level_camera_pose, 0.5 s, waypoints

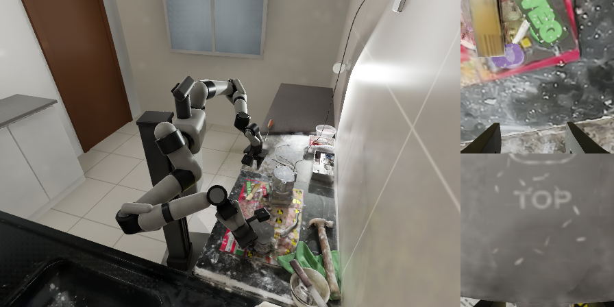R 69 764 554, 36 92 18, 43 1 -90, 43. L 120 714 936, 0 100 0, -86 1 51, 35. Base. Camera 803, 0 56 83, 100 0 0
R517691388536592518543501410043 L530679484500600500414501551035 B500500500

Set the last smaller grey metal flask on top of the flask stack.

R518692389537591518544500410041 L532675505500600500413499549036
